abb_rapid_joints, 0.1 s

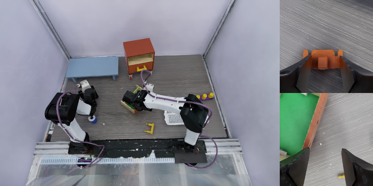R joints 59 101 73 -54 41 76, 245 -55 97, 61 -24 -75, -33 -94 2, 53. L joints -7 100 22 52 -32 -15, 367 344 27, 81 44 -38, 48 -88 0, 49. Camera -164 -24 929, 51 0 -86, -1 -100 -1
T_ROB_R: MoveAbsJ [58.7,101.1,73.3,-54.3,40.8,75.8], vmax, fine, tool0;
T_ROB_R: g_MoveTo 52.6;
T_ROB_L: MoveAbsJ [-6.7,100.3,21.9,52.4,-32.4,-14.6], vmax, fine, tool0;
T_ROB_L: g_MoveTo 49.3;

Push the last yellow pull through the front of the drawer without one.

T_ROB_R: MoveAbsJ [60.8,89.8,60.3,-35.6,39.4,57.4], vmax, fine, tool0;
T_ROB_R: g_MoveTo 58.7;
T_ROB_L: MoveAbsJ [-6.4,100.7,21.4,52.7,-31.8,-14.6], vmax, fine, tool0;
T_ROB_L: g_MoveTo 49.0;
